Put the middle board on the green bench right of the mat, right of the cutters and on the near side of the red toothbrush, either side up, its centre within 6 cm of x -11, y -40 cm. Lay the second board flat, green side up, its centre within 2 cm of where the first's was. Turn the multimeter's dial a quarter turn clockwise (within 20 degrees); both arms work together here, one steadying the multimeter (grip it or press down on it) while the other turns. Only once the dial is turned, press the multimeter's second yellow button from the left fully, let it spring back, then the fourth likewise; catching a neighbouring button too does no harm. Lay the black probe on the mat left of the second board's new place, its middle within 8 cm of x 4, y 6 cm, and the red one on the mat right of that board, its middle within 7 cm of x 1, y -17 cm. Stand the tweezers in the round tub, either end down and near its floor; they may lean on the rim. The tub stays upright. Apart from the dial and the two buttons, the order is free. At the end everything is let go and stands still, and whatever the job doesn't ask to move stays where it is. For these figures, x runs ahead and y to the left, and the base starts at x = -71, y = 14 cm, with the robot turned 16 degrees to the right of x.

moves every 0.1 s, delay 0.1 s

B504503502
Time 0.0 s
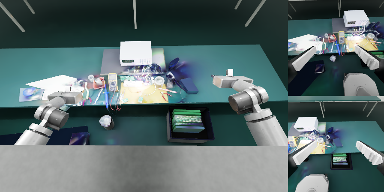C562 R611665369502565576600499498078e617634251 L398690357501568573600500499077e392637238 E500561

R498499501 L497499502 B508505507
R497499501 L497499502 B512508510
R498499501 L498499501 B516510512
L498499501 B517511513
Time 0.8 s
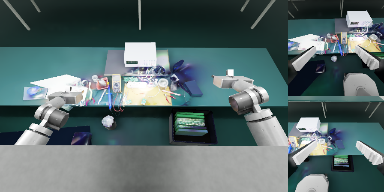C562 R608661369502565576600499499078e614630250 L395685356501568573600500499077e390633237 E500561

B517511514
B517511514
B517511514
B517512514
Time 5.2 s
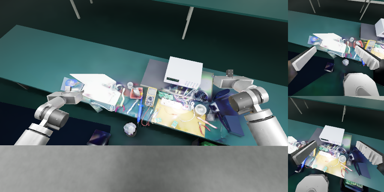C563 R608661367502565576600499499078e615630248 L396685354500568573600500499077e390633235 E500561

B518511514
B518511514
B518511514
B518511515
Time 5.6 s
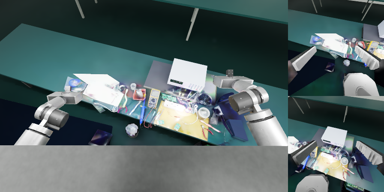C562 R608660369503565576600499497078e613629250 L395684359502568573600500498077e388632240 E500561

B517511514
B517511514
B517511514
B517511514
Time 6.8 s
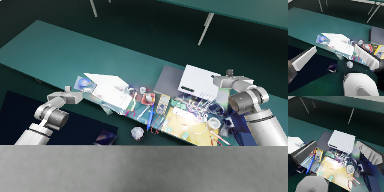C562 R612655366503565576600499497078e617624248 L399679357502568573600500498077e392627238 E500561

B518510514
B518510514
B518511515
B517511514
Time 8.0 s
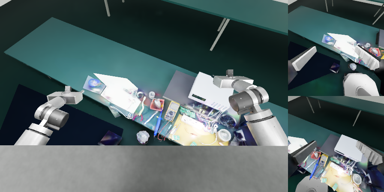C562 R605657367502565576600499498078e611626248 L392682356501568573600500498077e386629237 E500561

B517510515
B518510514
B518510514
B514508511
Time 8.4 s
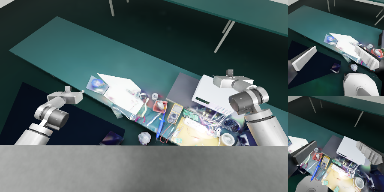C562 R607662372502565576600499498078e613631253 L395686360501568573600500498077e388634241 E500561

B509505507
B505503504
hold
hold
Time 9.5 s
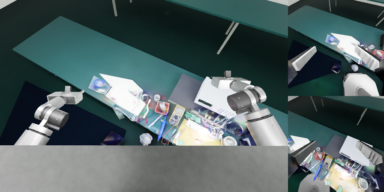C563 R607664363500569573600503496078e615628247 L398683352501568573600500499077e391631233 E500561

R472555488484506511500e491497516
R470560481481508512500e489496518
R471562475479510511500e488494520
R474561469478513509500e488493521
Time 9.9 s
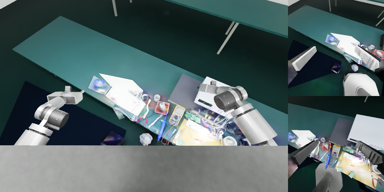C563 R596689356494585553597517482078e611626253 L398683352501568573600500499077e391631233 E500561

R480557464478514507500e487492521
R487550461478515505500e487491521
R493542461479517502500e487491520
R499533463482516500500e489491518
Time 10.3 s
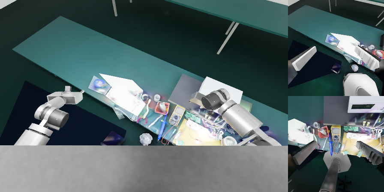C563 R588713340495597523588516455078e606623262 L397683352501568573600500499077e391631233 E500561

R502525466485515499500e490492515
R505518472488513498500e492493512
R504511480491510498500e493494510
R502506489495506499500e496496506
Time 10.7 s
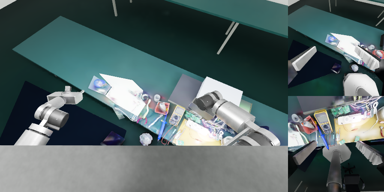C563 R590724326499600503576502435078e602620267 L397683352501568573600500499077e391631233 E500561

R501502497e499499502
R500500499
hold
hold
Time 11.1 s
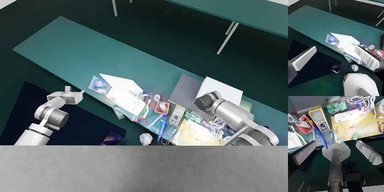C563 R590724324500600500573500432078e601619269 L397683352501568573600500499077e391631233 E500561

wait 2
L503501500e500500501
L511504503500503500500e500500504
L522509507501506500500e501500508
L532513510501508500500e501499512
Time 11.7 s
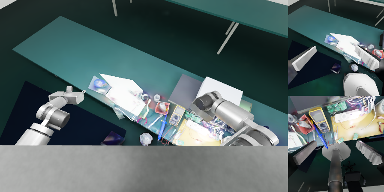C563 R590724324500600500573500432078e601619269 L401685353503568573600500496077e391631235 E500561

L541517510501510500500e501499516
L548519509501512500500e501498518
L554522506501515500500e502498520
L557524502501517501500e502497522
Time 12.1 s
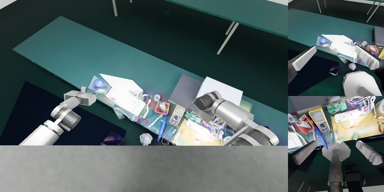C563 R590724324500600500573500432078e601619269 L420693357515567572598500479077e392631242 E500561

L557526496501518501500e502496523
L556528490500519501500e503495524
L551530484499520502500e503494525
L543530479499520502500e503493524
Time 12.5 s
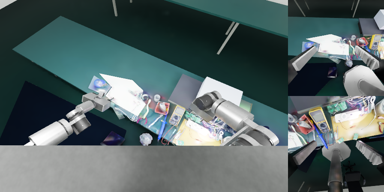C563 R590724325500600500573500432078e601619269 L444705353534568566588501453077e393629251 E500561

L535531474498520502500e503493523
L526531471496520503500e504492522
L516529470496518504500e503492521
L506527472496516505500e504493518
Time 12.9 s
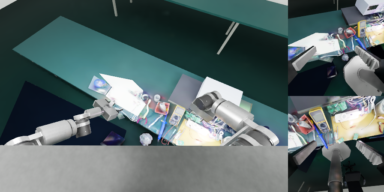C563 R590724324500600500573500432078e601619269 L458719342549572550571502429077e394626261 E500561

L498525474495514505500e503492517
L494519479495511504500e502493515
L492515482496509503500e502494511
L492510487497507503500e502496507
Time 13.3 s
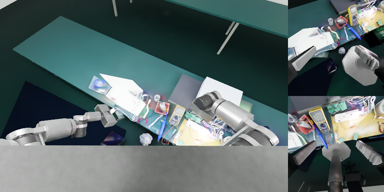C563 R590724325500600500573500432078e601619269 L457729331552578535556500417077e395623268 E500561

L495505493498504502500e501498504
L498502498e501499501
hold
hold
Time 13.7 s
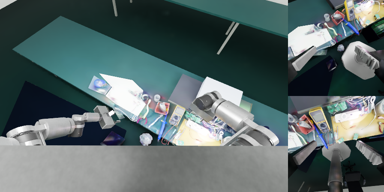C563 R590724325500600500573500432078e602620269 L455732328552580530551499414077e396622269 E500561

hold
hold
R500503500500500500495 L501504503505499493500
R500507500500500500495 L503509505509499486500
R502511499500500500493 L503514502508498484500
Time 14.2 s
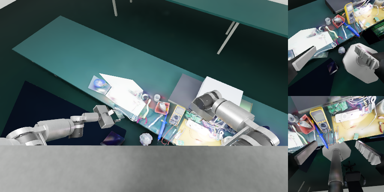C563 R589723325499600500574500432074e602621268 L455731329557575534551501414077e397624268 E500561

R501510500500500500494 L505509504508497486500
R501507499 L503506506505498490500
R500507499500500500494 L501508502505499491500
R501506499500500500494 L501508502504500492500
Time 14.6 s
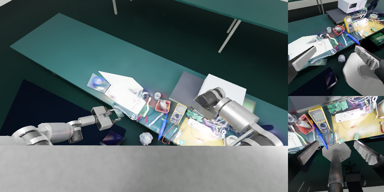C562 R587719329499600500573501432067e603625269 L454727335569559542552500415077e397626274 E500561

R501508500 L501508502505499492500e498522505
R501506500e508522500 L501507503505500493500e499521507
R500509499e507517501 L502508505502500495500
R501514498 L501509506
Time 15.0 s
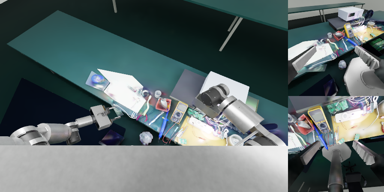C562 R590712328499600500574501433064e608625267 L457720334574549547554500416077e399626271 E500561

R501514498 L502507505
R500514499 L502506506501500499493
R500514499 L503507506501500498493
R500513499 L502508505
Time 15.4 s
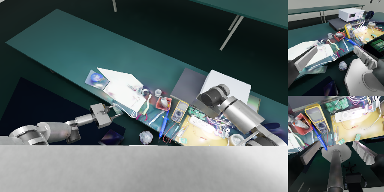C564 R589713324499600500574501433064e609626264 L457719333575547547554500416072e398626268 E500561

R500514499500500500494 L502508506
R500515499500500500494 L503507507501500499500
R500513499 L503506506
R499513499 L502507505501500499493
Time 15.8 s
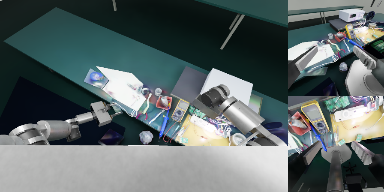C563 R587712329499600500574501432059e606626268 L455716341575545548554500416071e396625275 E500561

R499514499 L502507506501499498493
R500514499 L503507506
R501514499500500500495 L503507506501500499495
R500514499500500500495 L503507506501500499495
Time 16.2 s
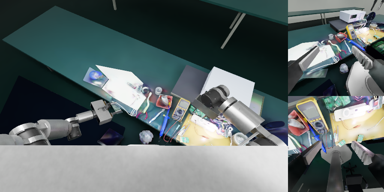C562 R587711328499600500573500431057e606624268 L457712344576543548553500415063e396623277 E500561

R500514499 L502508505
R500514499 L502507506501500499500
R500514499 L502507507
R500514499 L503507506501500499500
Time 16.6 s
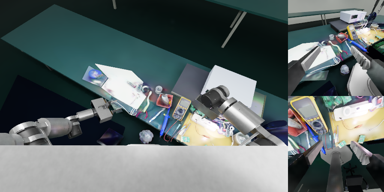C562 R587712325499600500573500431055e606625265 L458710344577542548553500415060e396623276 E500561

R500513499500501500495 L503507505501499498493
R500514499500501500495 L502508506501499498493
R500514499 L502507506e503508507
R500514498 L503506506e503508507
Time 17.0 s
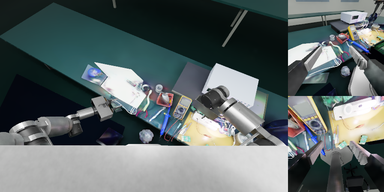C563 R588713324499600500573500431051e607626264 L460708346577539550554500416054e397623276 E500561

R500514498 L503506507501500499500
R500513499 L502507506
R500514499 L502508505501500499492
R500514499 L503507506501500498492
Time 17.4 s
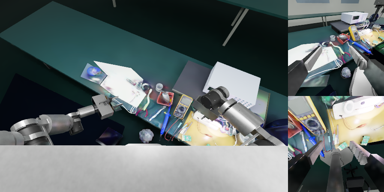C562 R590712328499600500574500432051e610625268 L463705350577538551555500417051e401621279 E500561

R500514499 L503507505
R500514499500500500494e503511502 L502507506501499499500
R500514499500500500494 L502507507
R500514499 L502508505500500499500
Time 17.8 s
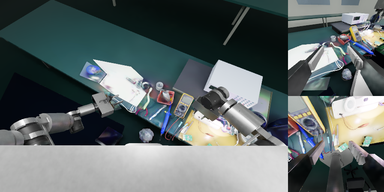C563 R593711324500600500573500432047e613624264 L467700350578536552556500417047e404619277 E500561

R500513499 L503507505501500498493
R500515499 L503508506501500499493
R500514499 L502507506
R500513499500500500495 L502506506501500499495
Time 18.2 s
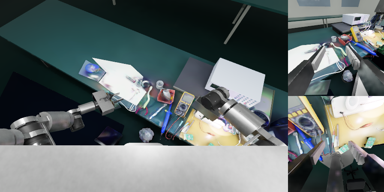C562 R589711325499600500572500431046e610624265 L465697355579534551555500416040e400619281 E500561

R500514499500500500495 L503507506501500498500
R500514499 L503508505
R500514499 L502507506501499499500
R500514499 L502507507
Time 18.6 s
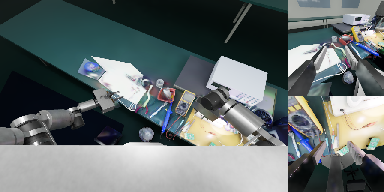C562 R589711324499600500573500432042e610625265 L465695356579532553556500417036e401618280 E500561

R500513499 L503507505501500499500
R500514499500500500495 L503507506501500498493
R500515499500500500495 L502508506501500498493
R500514499 L502507505e504509505
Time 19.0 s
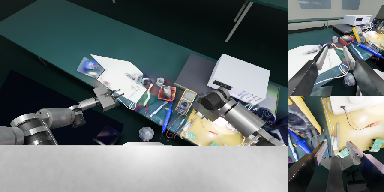C562 R588712324499600500573501431038e609626264 L466693360580530553555500417031e400618283 E500561

R500513499 L503507506500500499495e504508506
R500514499 L503507507501499499500
R500514499 L502507506
R500513499500501500495 L503507505501500499500
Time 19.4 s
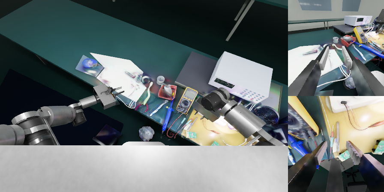C563 R588712322499600500573500432038e609626263 L466690360579528554557500418026e401617282 E500561

R500514499500501500495 L503507506
R500514499 L502507506501500499500
R500513499 L502506505501500498493
R500512499 L502507505500500499493
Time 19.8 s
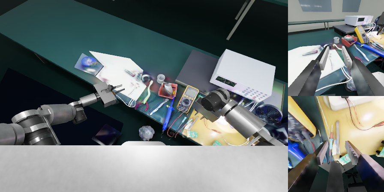C562 R589707323499600500573500431034e611621264 L469682364580526555557500418023e403611284 E500561

R500511499 L502506505500499499500
R500509499 L501505504
R500509499 L501505503
R500508499 L502504503501500499500
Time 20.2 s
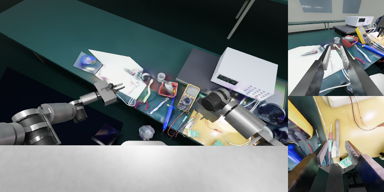C562 R590711325499600500572500431033e611626265 L470684368580525555557499418019e403615288 E500561

R500508499 L502504503
R500508500 L501504503
R500506500 L501503503
R500505499 L501503503
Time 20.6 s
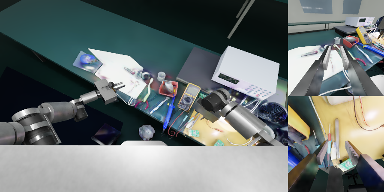C562 R589711321500600500572500431033e610626262 L470682367580523555557500418019e403615286 E500561

R500505500 L501503502
R500503500500500500494 L501502502501500499492
R500504500500500500494 L500502502501500499492
R500505500 L500502501
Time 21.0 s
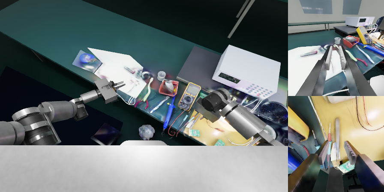C563 R587712320499600500572500430029e608628260 L469683366581523555556500417013e401616285 E500561

R500503500 L501502501
R500503499 L501502502
R500504500 L500502501
R500503500 L500502501
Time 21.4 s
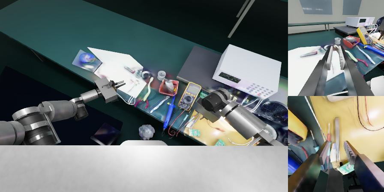C563 R587712319500600500572500430028e608628260 L469682367581522555556500417012e401616286 E500561

R500502500 L501502501
R500503499 L501502501
R500503500 L500502501
R500503500 L500502502
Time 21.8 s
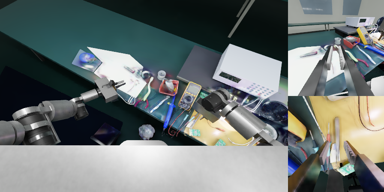C563 R587713319500600500572500430028e608628260 L470682367581522555556500417012e401615286 E500561

R500503500 L501501502500500499500
R500503500 L500502501
R500502500 L500502501
R500503499 L501502501
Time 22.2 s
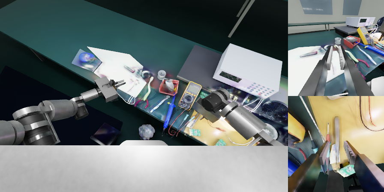C562 R587711322500600500572500430028e608626262 L470680370581522555556499417012e401614289 E500561

R500502500
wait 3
R501501500
R501502500
R501502501500499500500
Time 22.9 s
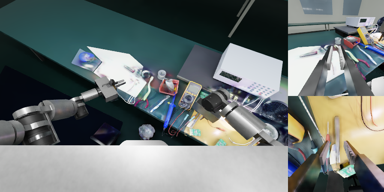C562 R587711322500600500572500430028e608626262 L470679371581522555556499417012e401613289 E500561

R502502501
R502502501
R502502501500499500500
R502502501
